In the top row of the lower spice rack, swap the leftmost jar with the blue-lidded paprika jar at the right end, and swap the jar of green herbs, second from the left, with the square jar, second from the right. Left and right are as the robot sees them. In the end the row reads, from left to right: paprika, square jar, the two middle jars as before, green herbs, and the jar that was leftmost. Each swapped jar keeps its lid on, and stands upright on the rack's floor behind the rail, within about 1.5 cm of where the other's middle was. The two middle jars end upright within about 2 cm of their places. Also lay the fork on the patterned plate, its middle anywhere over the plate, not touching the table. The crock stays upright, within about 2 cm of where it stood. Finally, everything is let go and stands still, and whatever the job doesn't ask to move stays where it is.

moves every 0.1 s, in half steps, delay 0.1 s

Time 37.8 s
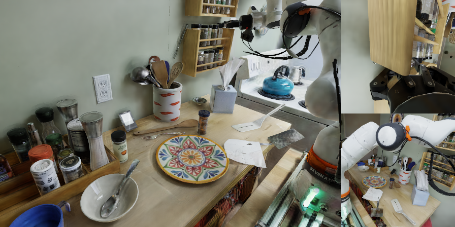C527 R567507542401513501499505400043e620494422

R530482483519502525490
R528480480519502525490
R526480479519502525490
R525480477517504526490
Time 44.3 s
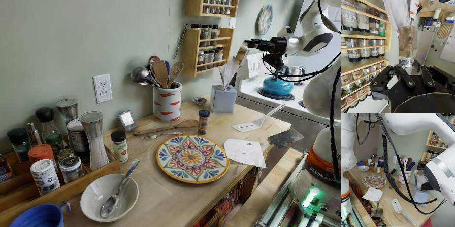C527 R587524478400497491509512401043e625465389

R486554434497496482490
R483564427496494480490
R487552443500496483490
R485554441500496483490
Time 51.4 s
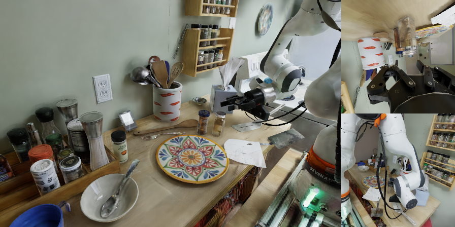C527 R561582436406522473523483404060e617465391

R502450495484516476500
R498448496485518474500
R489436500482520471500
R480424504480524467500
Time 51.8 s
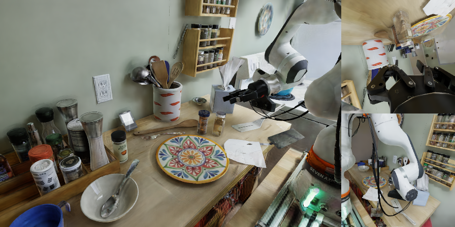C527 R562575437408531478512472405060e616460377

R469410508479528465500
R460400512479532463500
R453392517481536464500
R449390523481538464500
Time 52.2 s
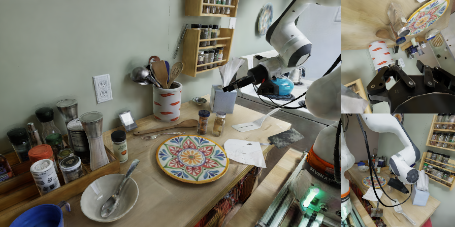C527 R559564439412544485496461408060e615457359

R444388532482540466500
R442390539485542467500
R442392549485542469500
R440394559487542469500
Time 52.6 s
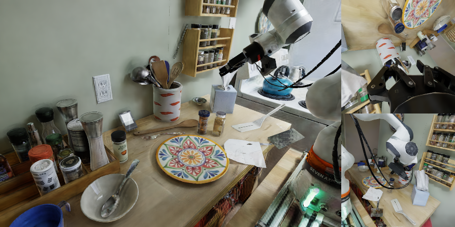C527 R551548444419559498470456415060e613458339

R441400567489542468505
R439404577492542469505
R441410583495542472500
R443416588498542473500
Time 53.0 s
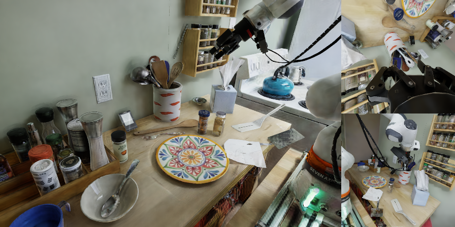C527 R544532453431571513445460427065e609460330

R448426590503544475500
R449432592505544476500
R452442589509544479500e461494542
R453450586512544482500e460494544
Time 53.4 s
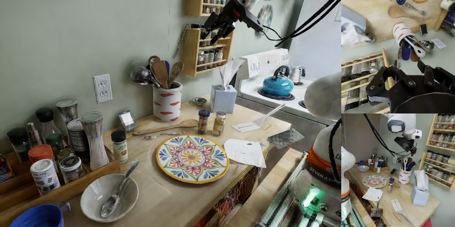C527 R537518465450579534421474444065e603461329

R456458583515542485500
R458466578517540489500
R464472571520540490500
R468476565522540491500
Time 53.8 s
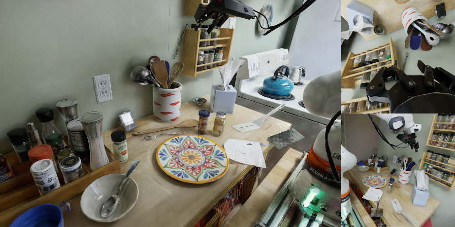C527 R532511475466578553409486462065e596462330

R473478556527538491500
R478480546529538492500
R485482537534538493500
R491482530536538492500
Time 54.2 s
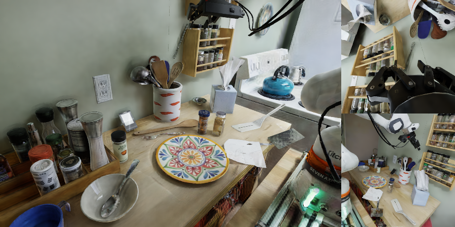C527 R529508481479570568403493477065e588466329

R495486526537538491500
R502490521540538492500
R508492519543538493500
R509492518545536493500
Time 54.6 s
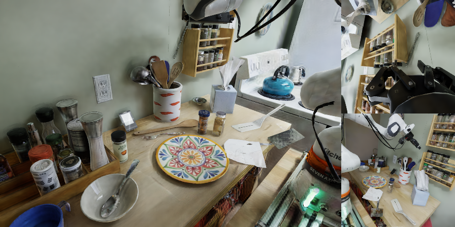C527 R527506484493557582400498493065e574475324

R511490517547534494500
R511490517547532494500
R509490516542526496500
R505490513535520496500
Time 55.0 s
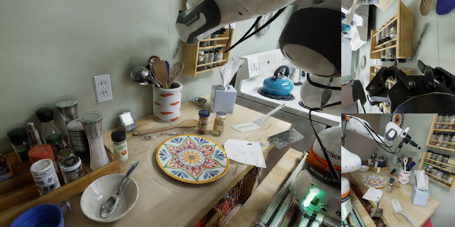C527 R528506486508538592400501508065e559491319

R502488510523512499500
R496488506513506501500
R491488506506502504500
R487492505502498506500
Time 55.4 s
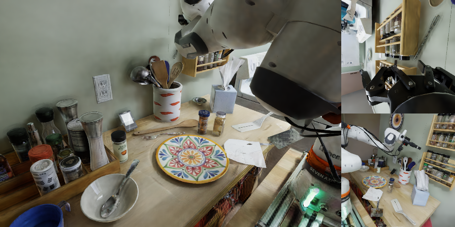C527 R530505487516526595401503516065e551504317

R487494505499498507500
R487496505499496507500
R487496505
R487496505
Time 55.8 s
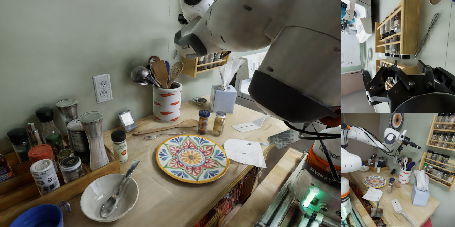C527 R530505486516525595401500516065e551505317

R490498506
R490500506
R493502505
R495506504
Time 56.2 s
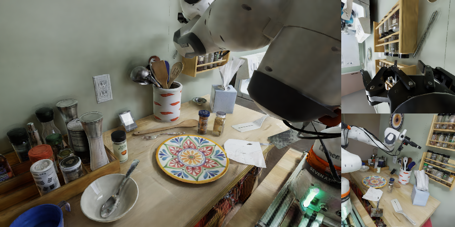C527 R528504487515525596401500515065e551505317

R496506502
R498504501
hold
hold
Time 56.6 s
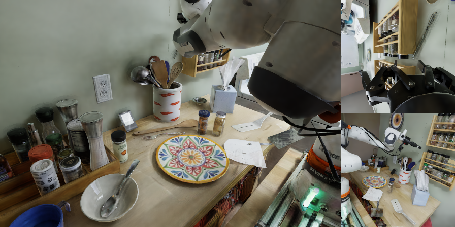C527 R528504487514526595401500515065e551504318

hold
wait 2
R503504514
R506506530
R514510555502502499500
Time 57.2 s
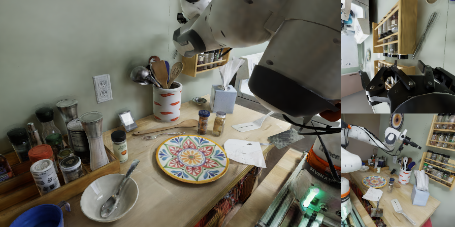C527 R528505488514526595401500514065e551504319

R518510575
R517508584
R514506581
R506504567
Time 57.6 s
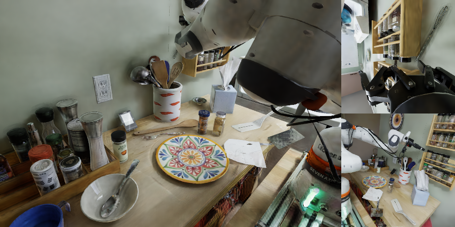C527 R531507497515525596401500516065e548503326

R500502554
R497502540
R496502532
R495502526
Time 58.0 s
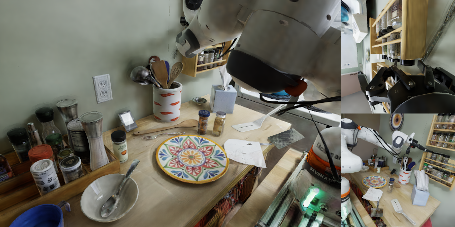C527 R532507505515525596401500516065e546501334

R497502525
R498502522
R499502524
R501502523
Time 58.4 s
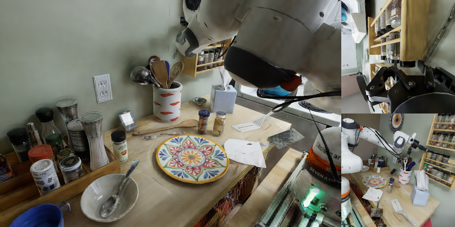C527 R532507508515525596401500516065e546500337

R499502518
R499500513
R497500508
R495500504
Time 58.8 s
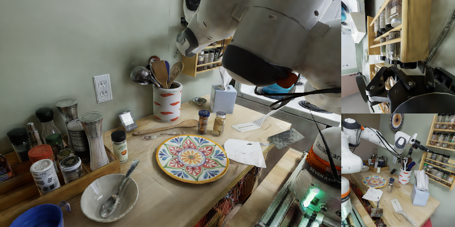C527 R533508510515525596401500516065e546500339

R495500504
R497500503
R497500503
hold
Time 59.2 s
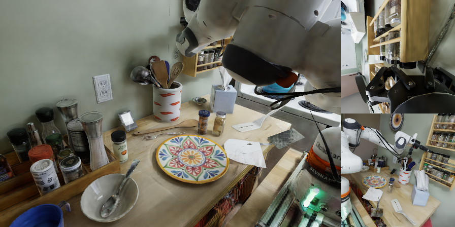C527 R532508510515526596401500515065e546500340

hold
hold
hold
hold
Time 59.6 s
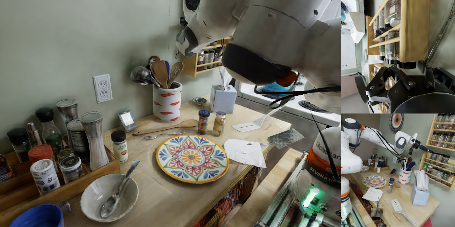C527 R532508511515526596401500515065e546500340

R500502500500502500460
R500502500500502500460
R502502499500502500460
R502500499500502500460
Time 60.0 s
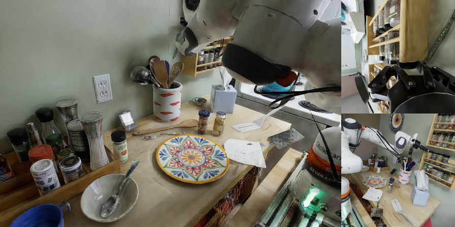C527 R532508511515526596401500515052e546500340

R502500499500502500460
R502500499500502500460
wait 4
R505496496504502505490
R506490493507502508490
R511488489513502512490
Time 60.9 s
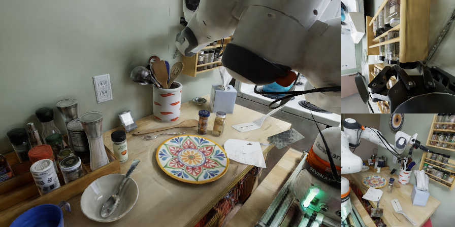C527 R532508511515526596401499515051e546500340

R514484486519502516490
R516482481523500519490
R516480476527500519490
R515480474527498519490
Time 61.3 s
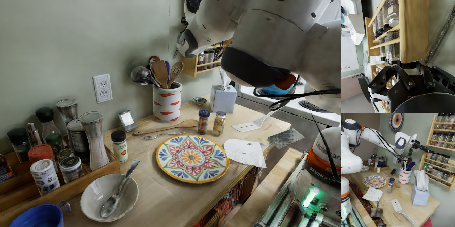C527 R533507510514523596402492517051e545501340

R517480474529500518490
R517480472529500518490
R518478471529500518490
R518478471529498518490
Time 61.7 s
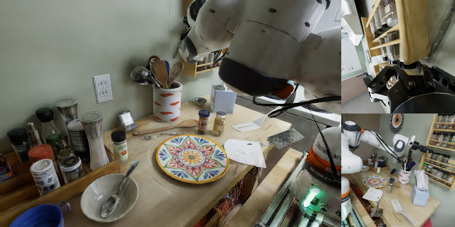C527 R535507509513515598403482516051e543505338

R518478471529498518490
R518478471529498518490
R518476469529500518490
R518476469530500520490
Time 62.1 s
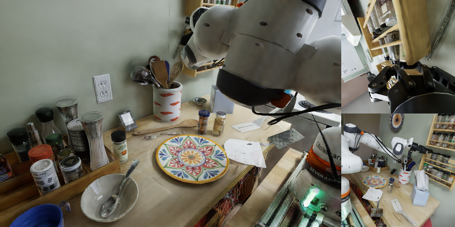C527 R537507507512508599405473514051e542509337

R518476469531500518490
R518476469533500517490
R517474472533500517490
R517474472533500517490
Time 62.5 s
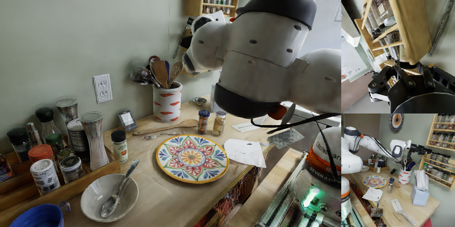C527 R539507505513500599408463512051e540515336

R517472472533500517490
R518470471534498519490
R523470467535498522490
R525470462534498525490
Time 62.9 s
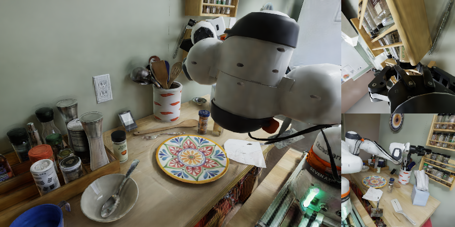C527 R539507504513493599410458509051e538523337

R530470457535498527490
R534470451535498529490
R538468445536498531490
R545462441533498528490
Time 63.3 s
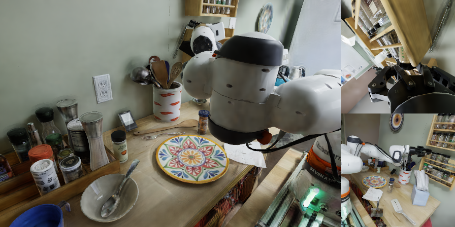C527 R540507504514485598412452505052e537531339

R553456433530500525490
R559448428524500522490
R566440423522500521490
R570438417521500520490
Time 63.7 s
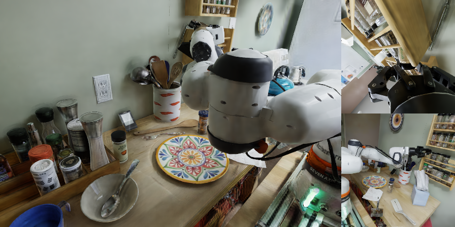C527 R540507504514480597414448502052e536538340

R575434413520500518490
R578432410518500518490e516452437
R580430409518500517490
R584430405517502515490
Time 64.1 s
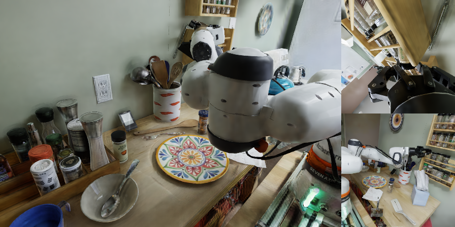C527 R540507504513481597415447501052e536536340

R584432405516502513490
R584432405517502510490
R584432405519504510490
R583432406519504510490
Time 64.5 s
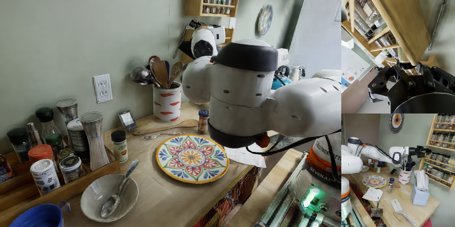C527 R540507503513482598416446501052e536533339

R583432406519504510490
R583432406519504510490
R583432408521504509490
R583432408520506507490
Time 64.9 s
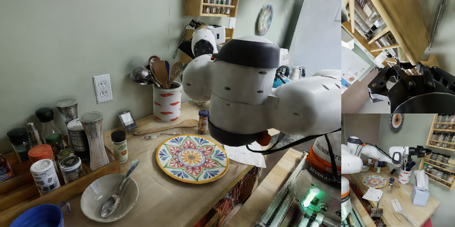C527 R540507503513482598417445501052e536532339

R583432408520506507490
R583432408520506507490
R583432408520506507490
R583432408520506507490
R583432408520506507490
R500500500500500500490
R500500500
R501498502
R500498500
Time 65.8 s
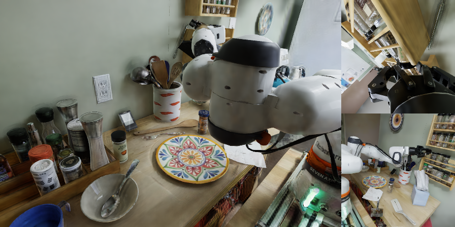C527 R540507504512482598416445501052e536532339

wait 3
R498500496497500497490
R499500498495500493490
R497500499491500489490
R497502499488500486490
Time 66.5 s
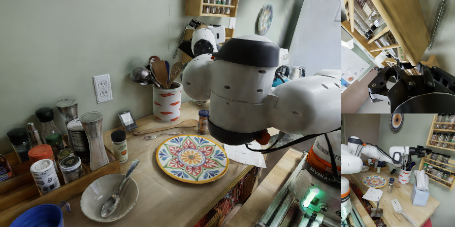C527 R540507504512482598415447501052e536531340

R500502500483502485490
R502504499482502483490
R503504497480502482490
R505506496479502480490
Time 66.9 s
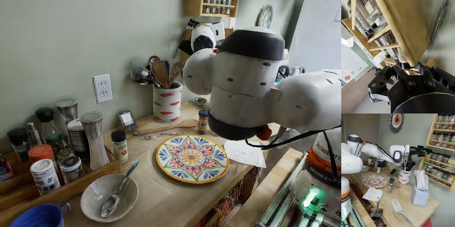C527 R538506505512487598412453504052e537527339

R507508495479502480490
R509508494479502480490
R507508495480502482490
R507506495480500482490
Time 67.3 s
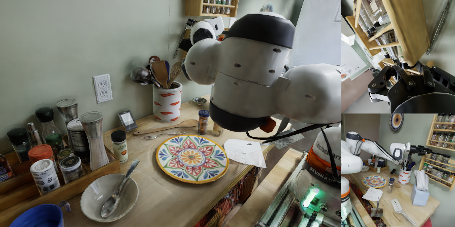C527 R538506505512493599408461508052e538521338

R505502496478500483490
R507500495478500483490
R509496494479500485490
R508490493481500486490
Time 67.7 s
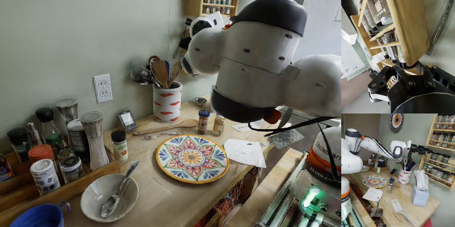C527 R536506506512499599406467511052e539516338

R513484488487500488490
R514478488492500490490
R516478487495500493490
R517482489498500494490
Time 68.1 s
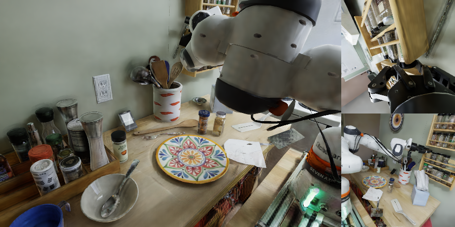C527 R536506506512504599405471512052e541512337

R517486489
R515486489
R515486489
R516486491
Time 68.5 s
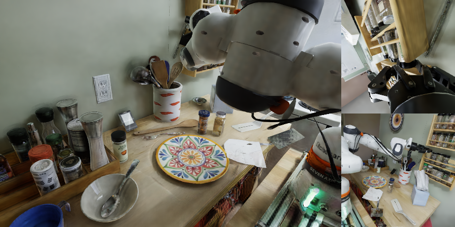C527 R536505506512505599405472512052e541511336

R516488491
R516494491
R513500495
R511504495
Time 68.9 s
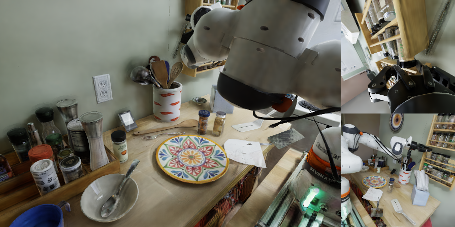C527 R537503505511505599404473512052e542509335

R508504499
R509504501
R507504501
R507504501
R505504507496500502490
R504506509493498503490
R501506513488498507490
